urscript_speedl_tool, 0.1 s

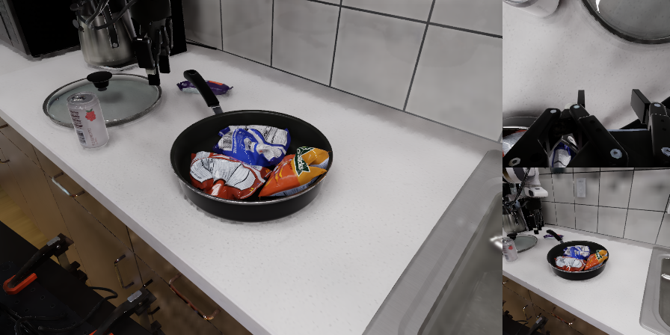R -186 304 715, -3 100 0, 15 0 99, 56. Camera 423, 0 60 80, 100 0 0

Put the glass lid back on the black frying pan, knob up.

speedl(in_tool([0.073, 0.027, 0.005, -0.01, 0.00, -0.04]), a=5)
rq_move(91)
